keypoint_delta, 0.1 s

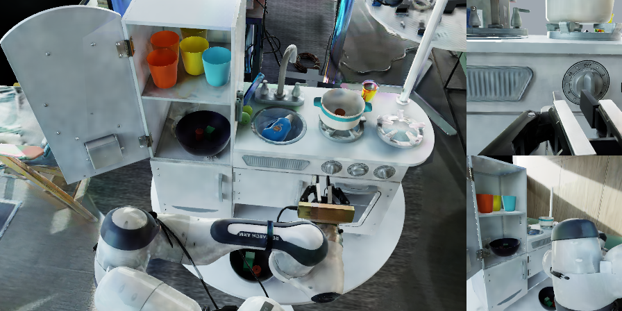R 260 922 727, 10 -5 99, 99 -1 -10, 24. Camera 1320, 1 75 66, 100 -1 0

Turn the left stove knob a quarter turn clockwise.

R515502489520498500510499496
